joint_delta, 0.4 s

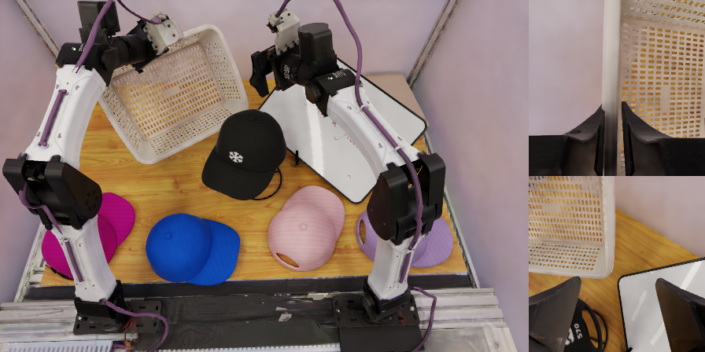R joints 20 111 104 -15 -19 -4, 520 -66 284, 72 60 -36, 62 -78 -5, 85. L joints -6 120 128 -39 19 59, 585 213 305, 76 -42 -49, -64 -42 -64, 13. Camera -84 -48 847, 49 0 -87, -3 -100 -1

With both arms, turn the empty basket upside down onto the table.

R502506507529510508500 L456457457571502532487
